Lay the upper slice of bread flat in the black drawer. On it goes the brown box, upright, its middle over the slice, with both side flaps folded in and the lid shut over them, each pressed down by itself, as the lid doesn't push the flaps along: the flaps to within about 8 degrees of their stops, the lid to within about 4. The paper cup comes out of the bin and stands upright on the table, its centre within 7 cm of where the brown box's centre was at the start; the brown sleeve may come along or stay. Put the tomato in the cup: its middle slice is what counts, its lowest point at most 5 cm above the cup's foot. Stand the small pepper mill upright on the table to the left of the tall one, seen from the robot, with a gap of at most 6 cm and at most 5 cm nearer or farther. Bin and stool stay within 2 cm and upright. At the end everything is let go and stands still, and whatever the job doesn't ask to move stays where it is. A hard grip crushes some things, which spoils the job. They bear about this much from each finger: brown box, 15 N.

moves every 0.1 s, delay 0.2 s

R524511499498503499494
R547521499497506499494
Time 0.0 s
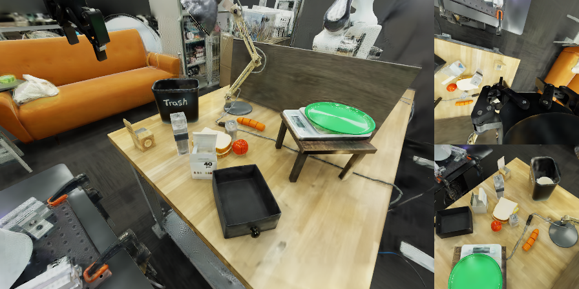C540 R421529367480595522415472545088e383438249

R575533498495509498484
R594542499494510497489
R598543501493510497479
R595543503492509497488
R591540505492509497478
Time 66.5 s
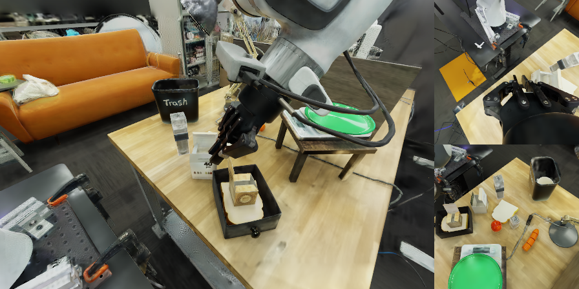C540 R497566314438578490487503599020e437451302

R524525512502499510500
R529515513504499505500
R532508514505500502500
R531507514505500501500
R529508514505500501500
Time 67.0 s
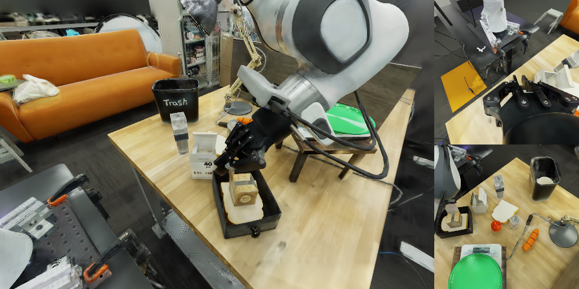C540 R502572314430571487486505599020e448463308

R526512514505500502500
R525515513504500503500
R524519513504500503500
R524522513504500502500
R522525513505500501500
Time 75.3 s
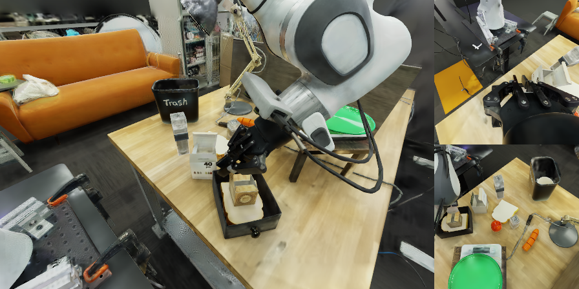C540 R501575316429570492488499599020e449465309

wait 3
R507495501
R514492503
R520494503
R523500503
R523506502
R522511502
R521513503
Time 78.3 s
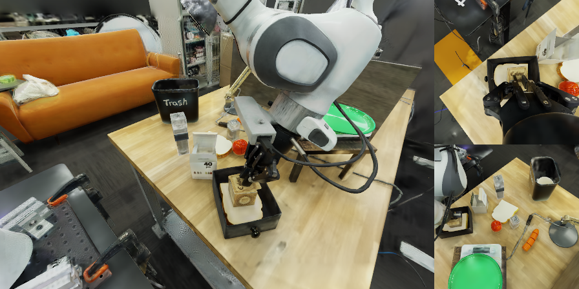C540 R517590319461592495488501599020e443460311

hold
hold
hold
hold
hold
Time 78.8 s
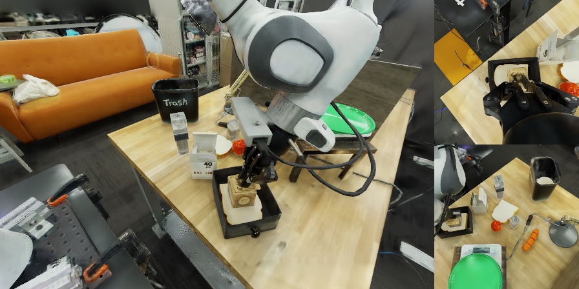C540 R516590319462592495488500599020e442458310

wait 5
R502480500500500495500
R502460500501500490500
R500444500502500480500
R494435499503500473500
R486450499503501479500
R479469500503501488500
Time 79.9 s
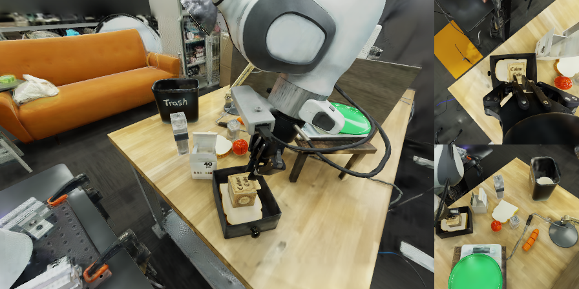C540 R522579319478598495487502599020e436453307

R480487498502501495500
R488498494
R494502494
R497502495
R498499498
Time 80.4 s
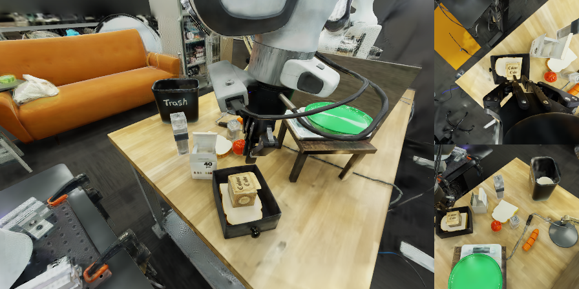C540 R517571320488599500487499599020e425443298

R499497499
R500497500
R500497500
hold
hold
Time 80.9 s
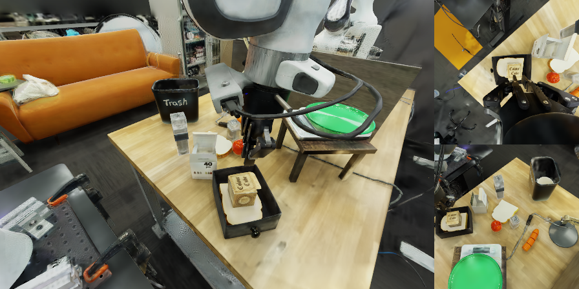C540 R517571319489599498487501599020e424442297

hold
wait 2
R500503526500496499500
R500506552500493498500
R501509582501489497509
R503513602501487496509
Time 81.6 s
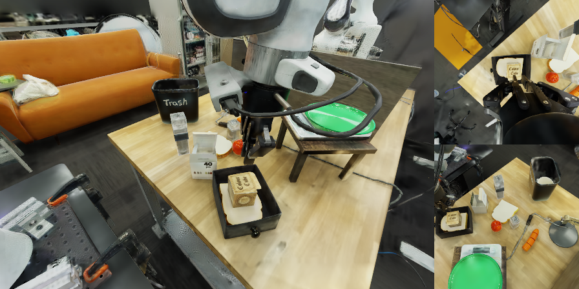C540 R516571323490599498485500599020e424443299

R507517605501487496513
R509521601500487497506
R511523595500488497511
R513523592500489498506
R512522590500489498512
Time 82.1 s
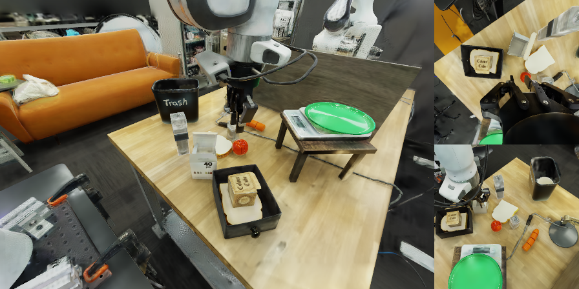C540 R514572358496600498468500595037e424447309

R511522590501490498507
R508521578500491500512
R506520565500493501507
R504518542499496502505
R503516525499498503500
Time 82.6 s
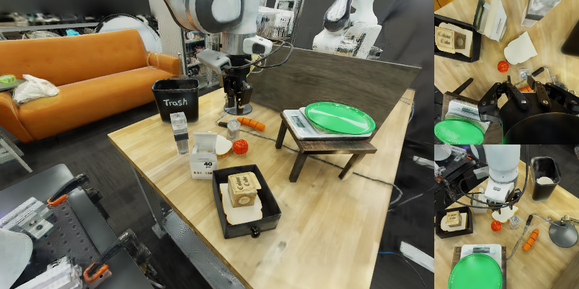C540 R516575387503600500455502590056e427457321

R502514513499499504500
R500512508500500505500
R499511506500500505500
R498511505500500505500
R499510505500500504500
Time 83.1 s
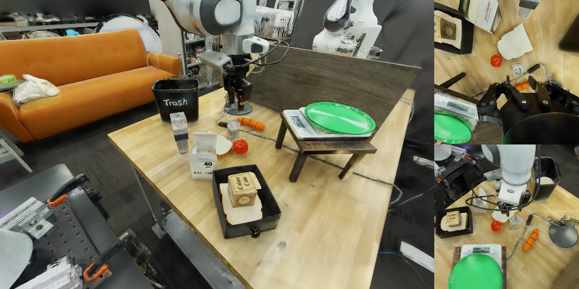C540 R517576392503600499454502589055e428461326

R500508505
R500505504
R500501502
hold
R499497499
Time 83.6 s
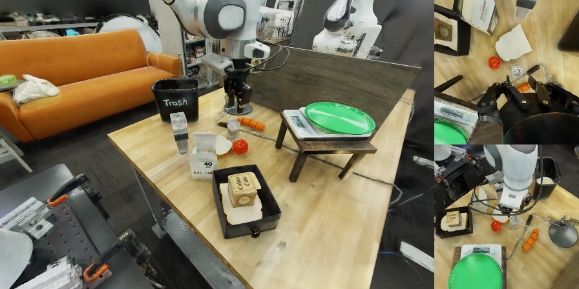C540 R517580393500600499454501589055e430464327

R498497499
R498498498
R498498498
R498498498
R498498498
R498498498
R498498498
R497520500500498500500
R497542501500495500500
R497552502500495500500
R503556504500495498500
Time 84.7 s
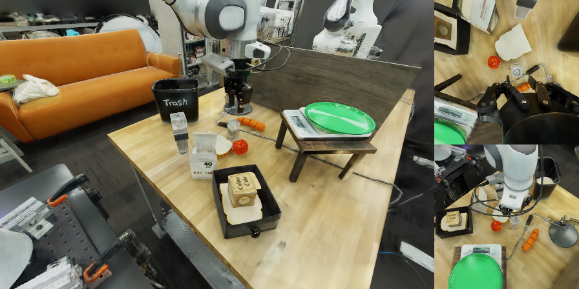C540 R516581393498600499452500588055e431465328

R506546504501497497500
R508535505501499497500
R509521505501500497500
R509512505501500497500
R510507506502500497494
